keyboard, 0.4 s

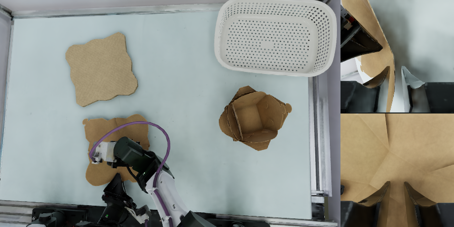R -278 845 -42, -78 62 13, 15 -1 99, 23. L -281 843 -138, 30 53 80, 5 82 -57, 19. Camera 872, -13 99 10, 99 13 0

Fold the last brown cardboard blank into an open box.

R> d3 f5 s1 x1 L> a2 r14 s36 j1 z16
